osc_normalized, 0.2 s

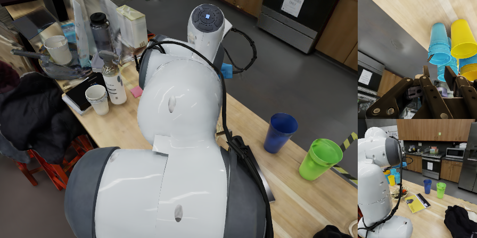R 533 424 277, 45 41 -80, -73 68 -6, 31. Camera -2 -39 821, 43 46 -78, 73 -68 0

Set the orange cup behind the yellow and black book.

[-0.059, 0.343, -0.033, 0.001, 0.007, 0.132, 0.31]
